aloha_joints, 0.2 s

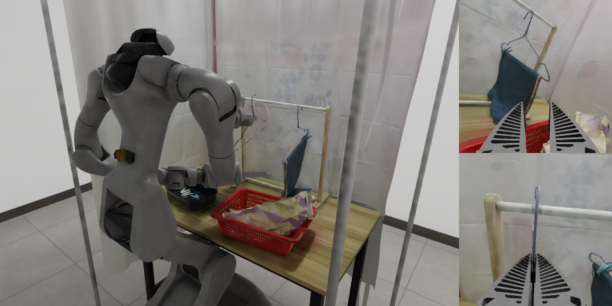R joints -56 5 -42 -109 12 -45 -39, 667 103 358, 97 14 -20, 16 -98 8, 5. L joints 88 32 54 -120 -26 -10 27, 403 -113 211, 85 -51 -13, -43 -82 37, 48. Camera -587 -772 734, 72 60 -34, 64 -77 0
[1.530, 0.563, 0.935, -2.093, -0.459, -0.180, 0.479, 0.40, -0.969, 0.087, -0.731, -1.904, 0.203, -0.783, -0.687, 0.04]

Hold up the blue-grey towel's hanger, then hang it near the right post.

[1.530, 0.563, 0.935, -2.093, -0.459, -0.180, 0.479, 0.41, -0.970, 0.083, -0.732, -1.886, 0.204, -0.761, -0.680, 0.01]
